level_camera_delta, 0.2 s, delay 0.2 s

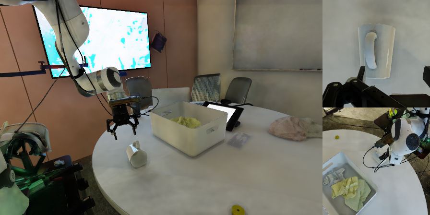R -192 358 683, 20 90 -39, -88 -1 -47, 88. Camera 473, -2 30 95, 100 6 0

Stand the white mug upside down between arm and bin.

R501546536463501480500
